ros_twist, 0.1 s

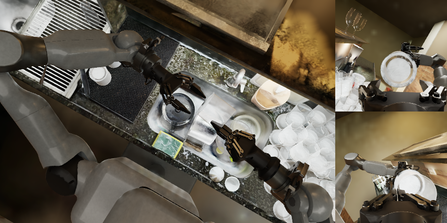R 303 -68 465, 21 97 -9, 87 -23 -43, 5. L 338 -3 424, -21 -97 9, -84 22 50, 88. Camera 181 10 1103, 14 8 -99, 48 -88 0

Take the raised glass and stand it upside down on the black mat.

right_twist: {linear: {x: 0.011, y: 0.001, z: 0.024}, angular: {x: 0.02, y: -0.08, z: -0.02}}
right_gripper: {position: 0.000}
left_twist: {linear: {x: -0.001, y: -0.009, z: -0.003}, angular: {x: 0.00, y: 0.00, z: 0.00}}
left_gripper: {position: 0.089}
